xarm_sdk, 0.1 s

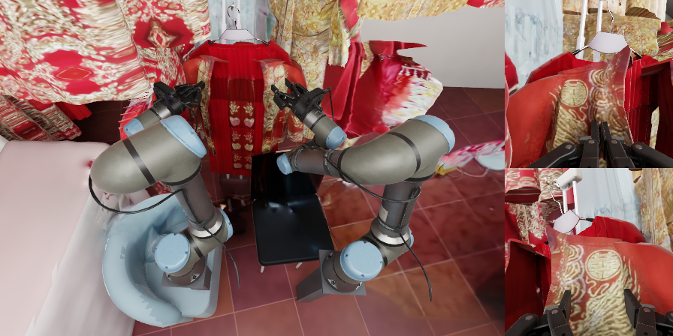R 595 -31 1237, 75 65 16, 66 -74 -10, 63. L 572 260 1239, 78 -62 2, -62 -78 5, 6. Camera -191 47 1896, 52 1 -85, 4 -100 1
right.set_servo_cartesian([594.6, -31.4, 1237.4, -31.6, -79.4, -107.1])
right.set_gripper_position(613)
left.set_servo_cartesian([571.6, 260.1, 1239.2, 73.5, -86.8, 68.0])
left.set_gripper_position(61)

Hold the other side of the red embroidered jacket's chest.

right.set_servo_cartesian([594.6, -31.5, 1237.4, -31.7, -79.5, -107.0])
right.set_gripper_position(222)
left.set_servo_cartesian([571.6, 260.2, 1239.1, 73.9, -86.8, 67.6])
left.set_gripper_position(1)
